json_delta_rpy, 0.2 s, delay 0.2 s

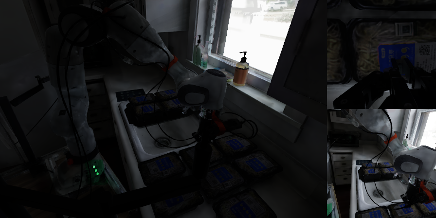R 421 -334 111, 0 0 -100, -96 27 0, 16. Camera -92 -675 673, 54 66 -53, 78 -63 0

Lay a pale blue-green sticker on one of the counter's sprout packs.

{"arm": {"position": {"x": 0.3, "y": 0.6, "z": -5.8}, "grip": 0.00}}
